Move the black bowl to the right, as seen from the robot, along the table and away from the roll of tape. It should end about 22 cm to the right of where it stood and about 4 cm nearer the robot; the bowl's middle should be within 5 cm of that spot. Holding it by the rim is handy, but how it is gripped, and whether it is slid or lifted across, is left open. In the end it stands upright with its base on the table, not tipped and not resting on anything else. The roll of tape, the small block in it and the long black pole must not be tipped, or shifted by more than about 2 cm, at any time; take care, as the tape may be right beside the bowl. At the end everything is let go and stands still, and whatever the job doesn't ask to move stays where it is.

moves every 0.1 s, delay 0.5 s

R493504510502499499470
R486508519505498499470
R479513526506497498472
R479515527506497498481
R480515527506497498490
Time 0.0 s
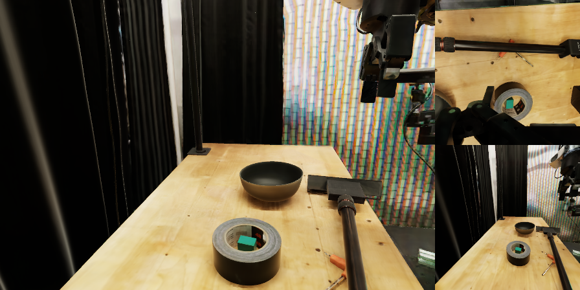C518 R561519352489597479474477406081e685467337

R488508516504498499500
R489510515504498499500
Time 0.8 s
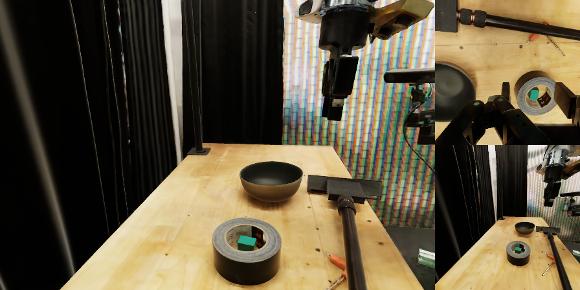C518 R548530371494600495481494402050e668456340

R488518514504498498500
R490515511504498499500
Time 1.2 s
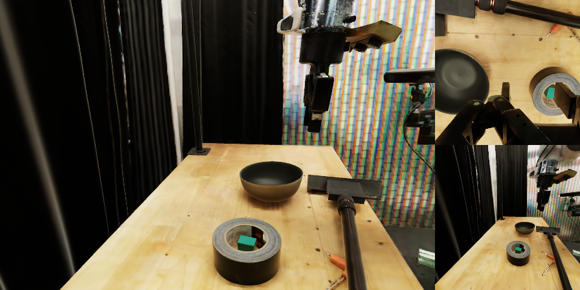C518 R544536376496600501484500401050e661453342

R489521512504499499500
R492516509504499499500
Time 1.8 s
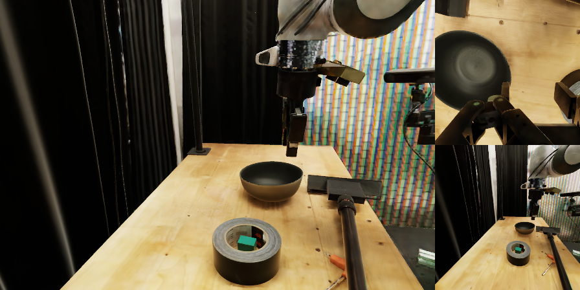C518 R536550386499599511489511401050e648450344

R497509504503500499500
R497509503
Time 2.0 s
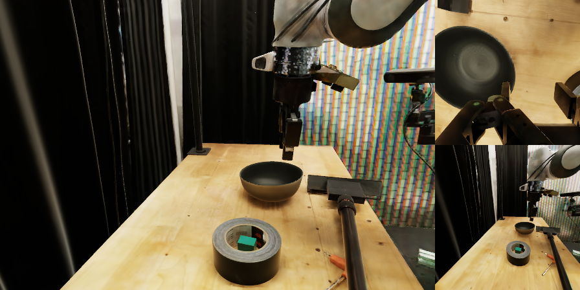C518 R536553387500599515490514402050e645449345

R497509504502499500500
R498508503
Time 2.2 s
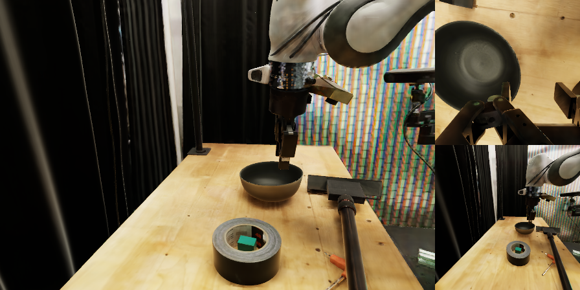C518 R534558389500599517492517402050e641449345

R499507503502499500500
R498507503
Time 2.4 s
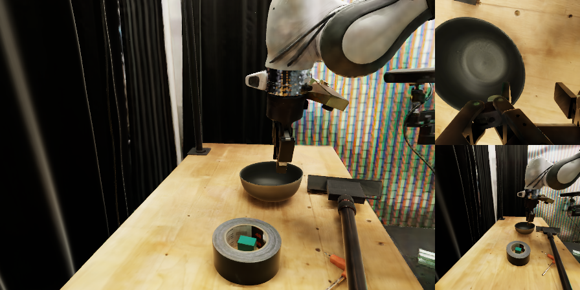C518 R534559390501598519493519402050e639449346

R497508503502500500500
R498506502
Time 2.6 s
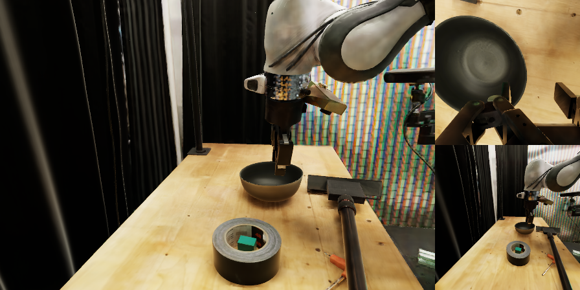C518 R533562391501598520494520402050e638449346

R499503501
hold
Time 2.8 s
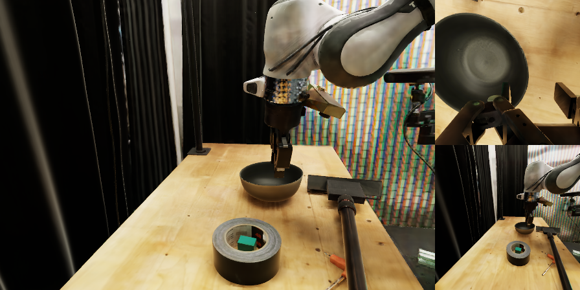C518 R533562391501598521494521402050e637449346

hold
hold
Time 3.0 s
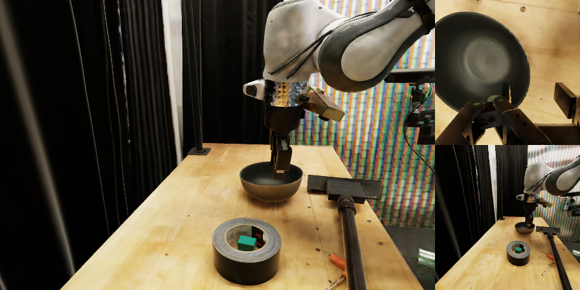C518 R533564392501598522494522403050e636449347

R501511502499500500500
R502522503
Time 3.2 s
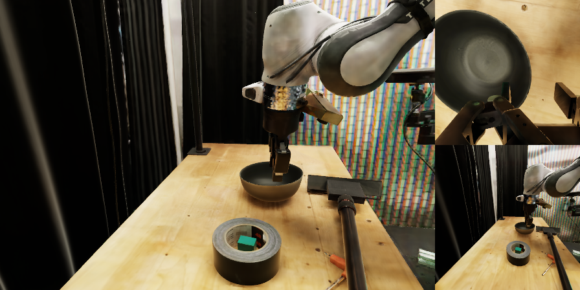C518 R532565392501597522494522403050e635449347

R502530504
R500527505
R500514503
R500508503
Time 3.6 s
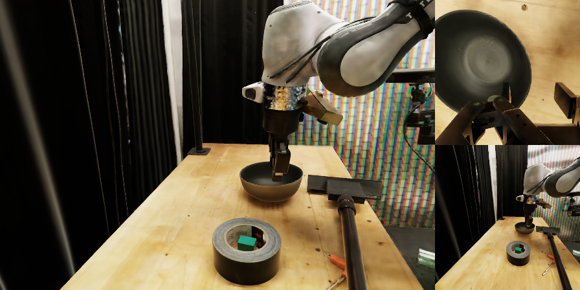C518 R533565392501597522494522403050e634449347

R500507502
R500506502500500500460
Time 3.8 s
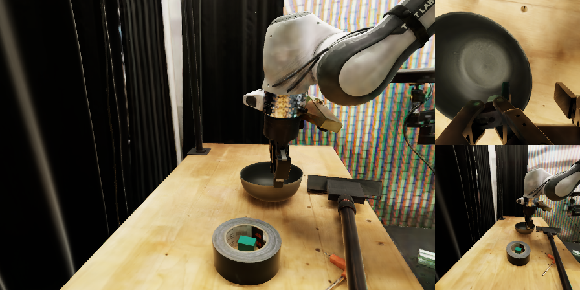C518 R533572393501598521494521402050e631449348

R499504501500500500460
R500499501500500500460
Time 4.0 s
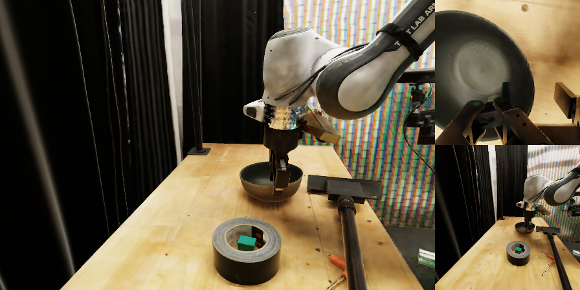C518 R533576394501598521494521402050e629449349

R500499500500500500462
R501499500500500499470
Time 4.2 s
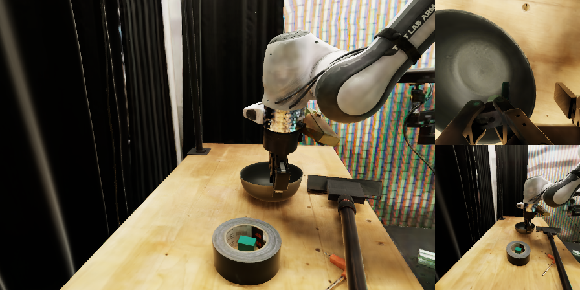C518 R533577394501598522494522403050e628449350

R501499500500500499479
R500499500500500500488
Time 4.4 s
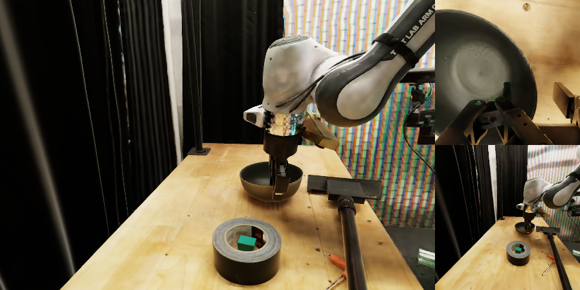C518 R533578394501598521494521402039e627449350

hold
hold
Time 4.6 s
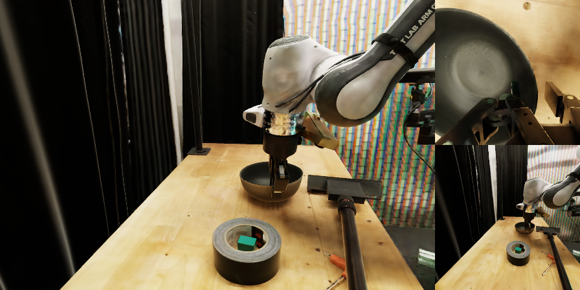C518 R533578394501598521494521402017e627449350

hold
hold
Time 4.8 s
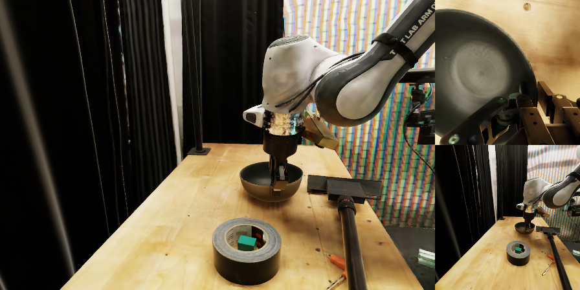C518 R533578394502598522494522403005e627449350

hold
hold
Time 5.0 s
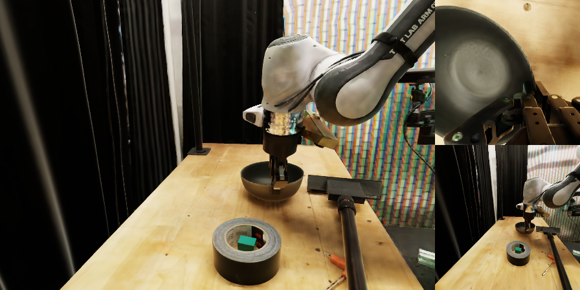C518 R533578394501598521494522403004e627449350

hold
R500494500
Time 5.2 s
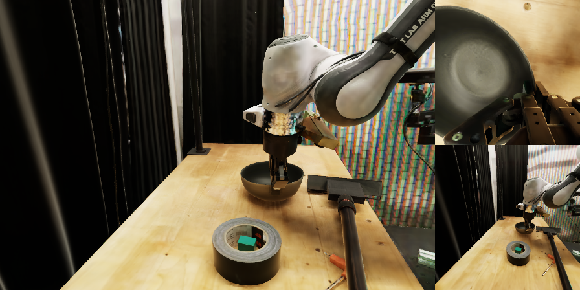C518 R533578394501598521494522403004e627449350

R500488500
R501480504
R502477507
R502486506
R501496501
R499503499
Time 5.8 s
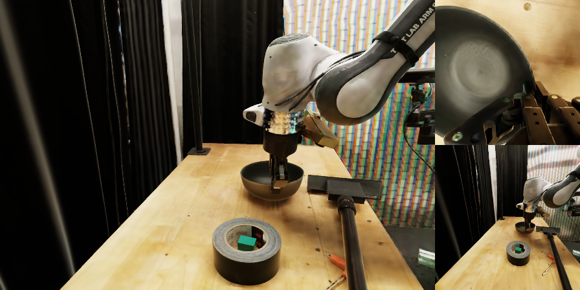C518 R533575394501598522494522403004e629449350

R498502500
R498501500
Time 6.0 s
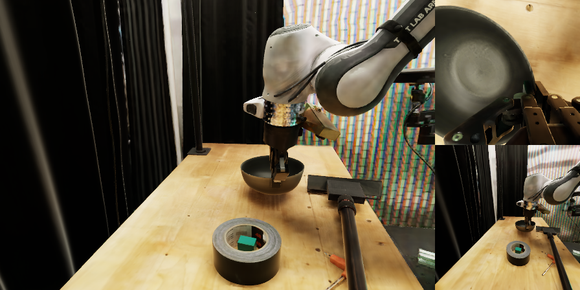C518 R534571396501598522494522403004e631449349

hold
hold
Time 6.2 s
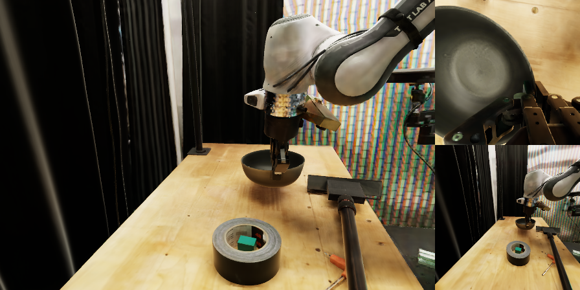C518 R534569396501598522494522403004e633449348

hold
hold
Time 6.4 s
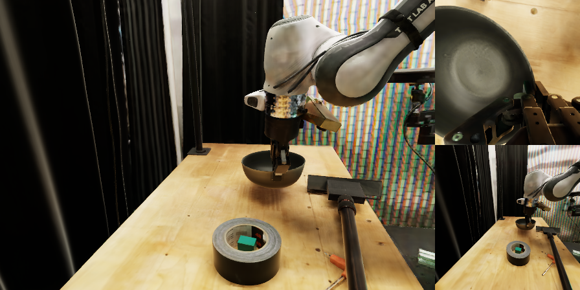C518 R534569396501598521494522402004e633449348

R502497514
R503495528
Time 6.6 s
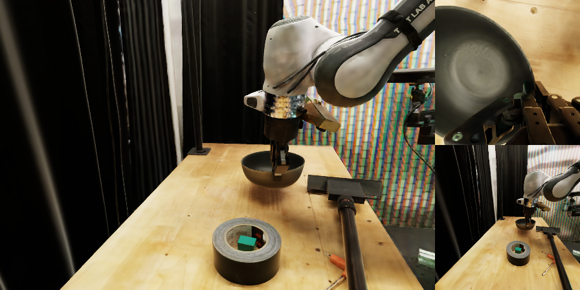C518 R534570396501598521494521402004e632449349

R506494538
R507496536
R507496532
R507496534
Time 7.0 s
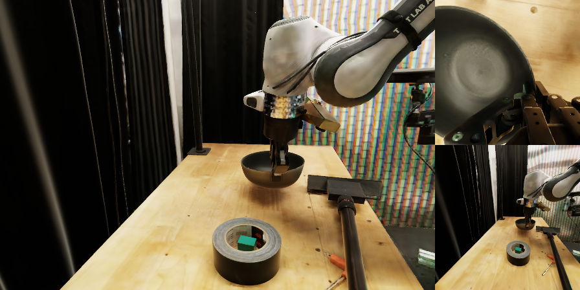C518 R534569397501598522494522403004e632449349

R508497534
R508499534
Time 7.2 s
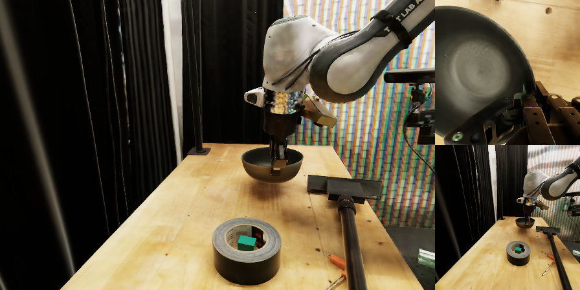C518 R535568406501598521494521402004e631449350

R509501533
R509502533
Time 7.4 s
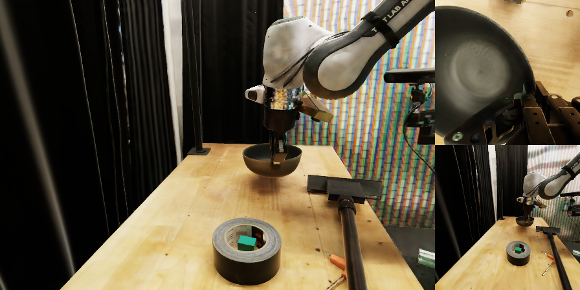C518 R537567412501598521494521402004e631449351

R510503533
R511506532
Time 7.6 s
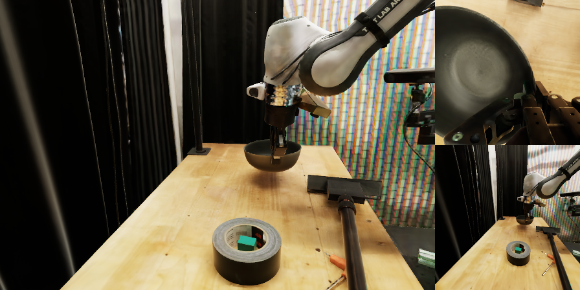C518 R538566420501598521494521403004e630449353

R510509529
R509510525
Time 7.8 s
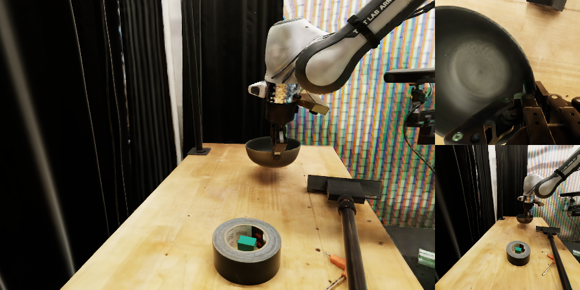C518 R540566427501598522494522403004e628449354

R506507518
R505508511
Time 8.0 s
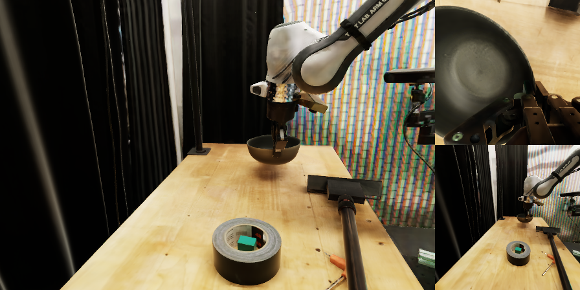C518 R542567434501598522494522403004e627449356

R504509507
R504511507
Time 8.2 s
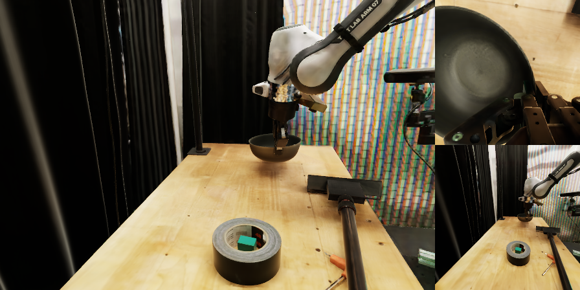C518 R545569440501598522494522403004e624450358

R504508506
R503506505
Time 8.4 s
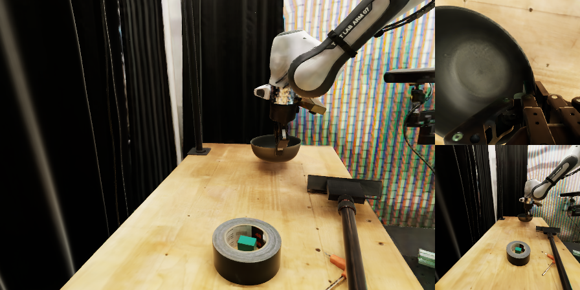C518 R547571445501598521494522403004e622450360

R502504503
R501506502
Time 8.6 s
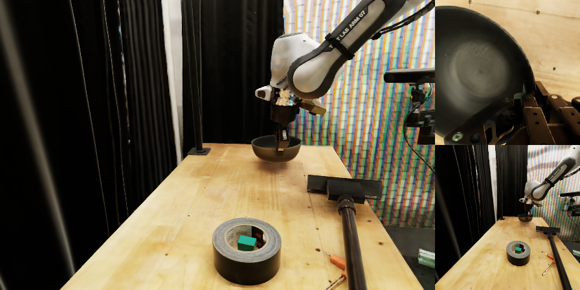C518 R547573446501598521494521403004e621451361

R500507501
R500508500
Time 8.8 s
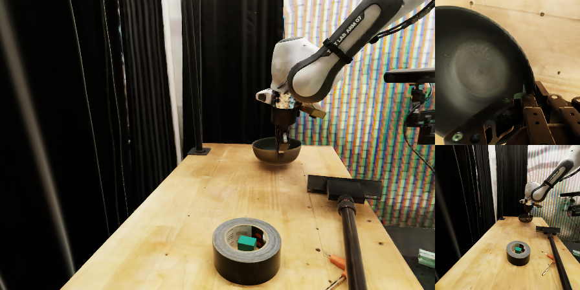C518 R548575447501598521494522403004e620451362

R501504500
hold
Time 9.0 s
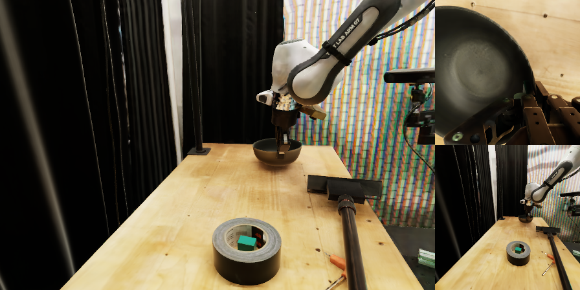C518 R548575448501598521494521403004e620451363

hold
hold
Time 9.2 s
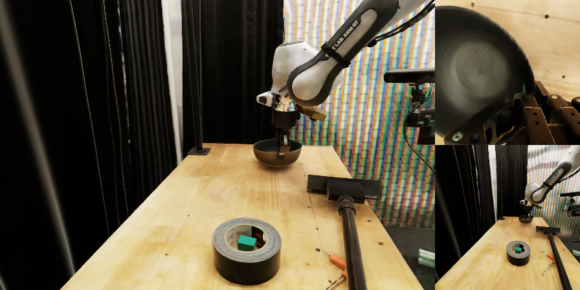C518 R548577448501598521494521403004e619452363

hold
hold
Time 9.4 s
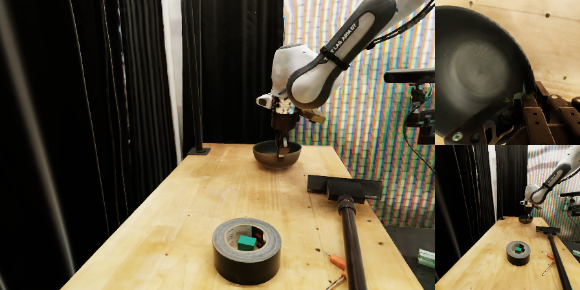C518 R548578448501598522494522403004e618452364

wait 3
R500501499499500500522
R500501499499500500522
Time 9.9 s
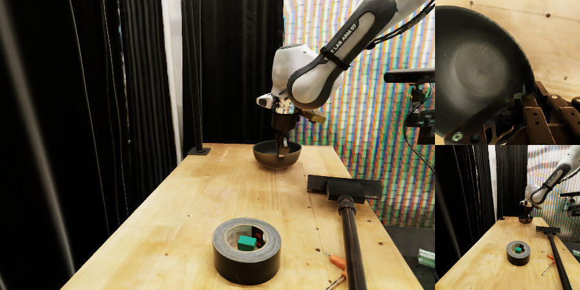C518 R548578448501598522494522403004e618452364

R500500500500500500521
R498498502501500500512
R499499501
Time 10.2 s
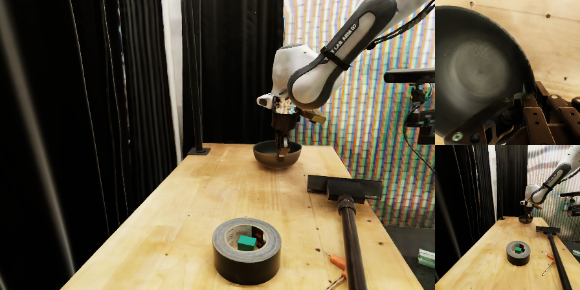C518 R549578448501598521494521402005e618452363

hold
hold
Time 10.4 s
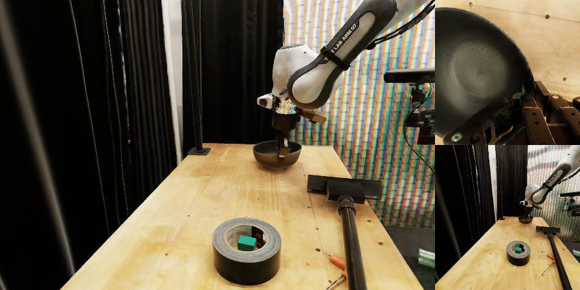C518 R549578447501598520494520402014e618452364

hold
hold
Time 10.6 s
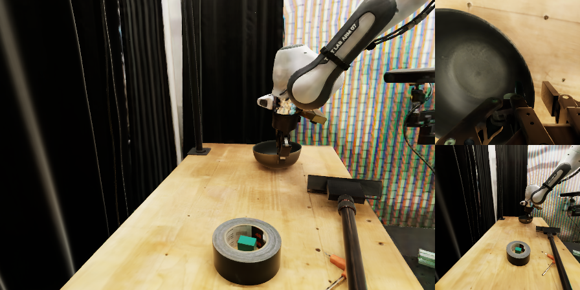C518 R549578448501598521494521402027e618452364

hold
hold
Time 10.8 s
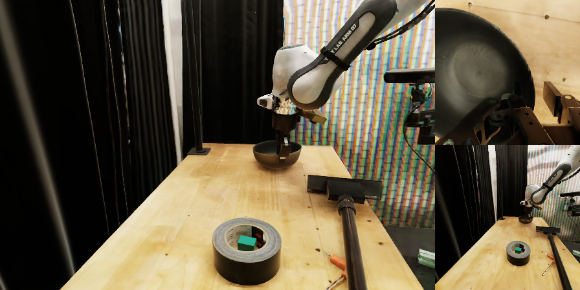C518 R549578448501598521494521402027e618452364

hold
R500489498500500500526
R500478496500500500526
R500461491500500500540
R501454488500500500540
R501456488500500500535
R501461490500500500527
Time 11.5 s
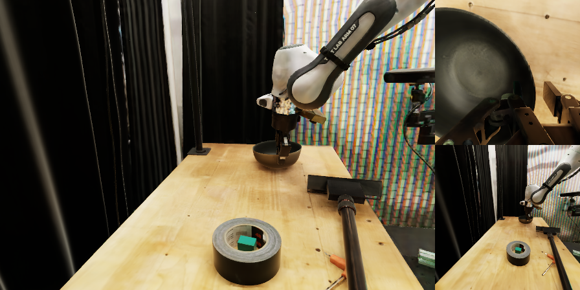C518 R548576448501598521494521402033e620451363

R501480495500500500519
R500494498499500500511
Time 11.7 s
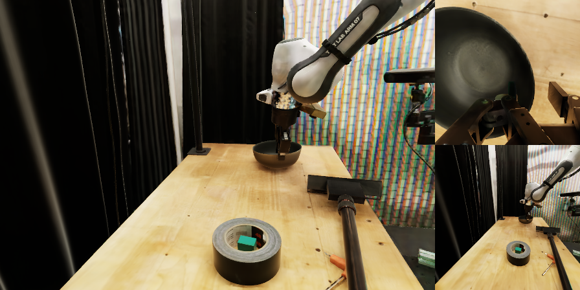C518 R548570447501598521494521402046e623450360

R500504500
R499502501
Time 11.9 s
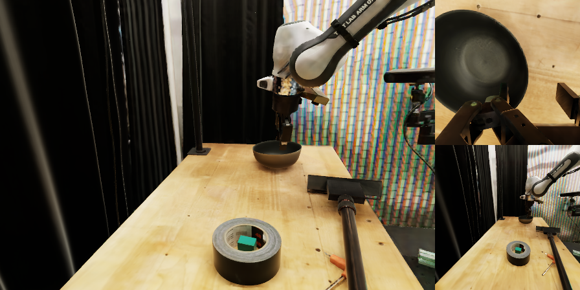C518 R548560444501598522494522403062e629449357

hold
hold
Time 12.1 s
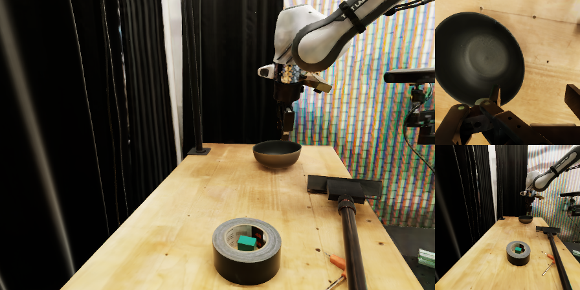C518 R548554443501598522494522403079e631449355

hold
hold
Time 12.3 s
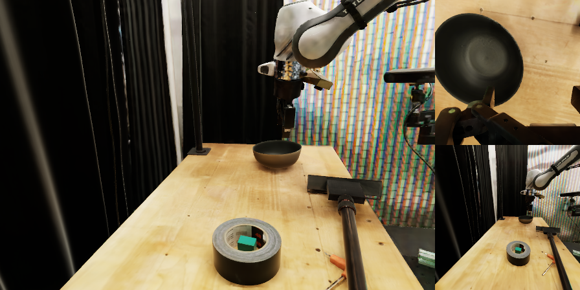C518 R548555443502598521494521402081e632449355

hold
hold
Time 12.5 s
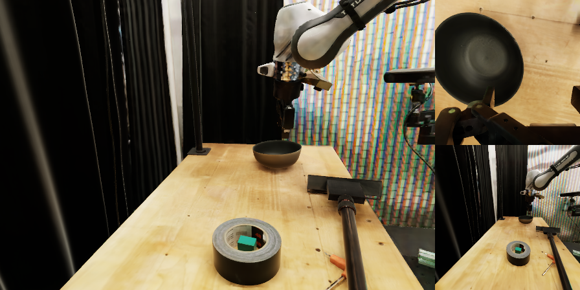C518 R548555443501598521494521402081e631449355

hold
hold
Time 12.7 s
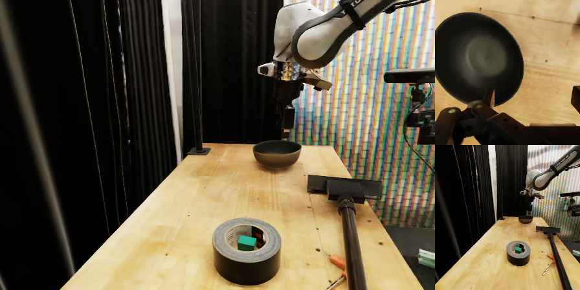C518 R548555443501598521494521402081e631449355

hold
hold
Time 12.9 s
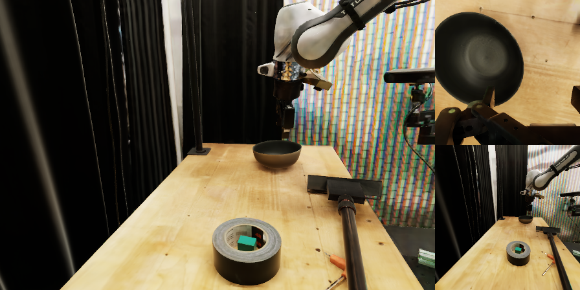C518 R548555443501598521494521402081e631449355

hold
hold
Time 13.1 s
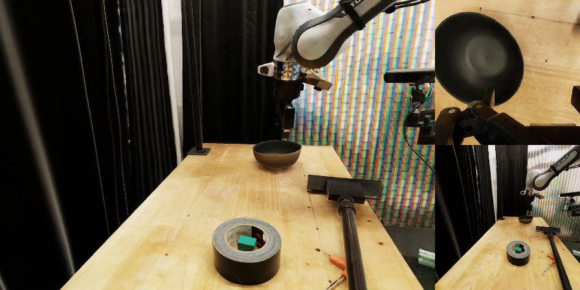C518 R548555443501598521494521402081e631449355

hold
hold
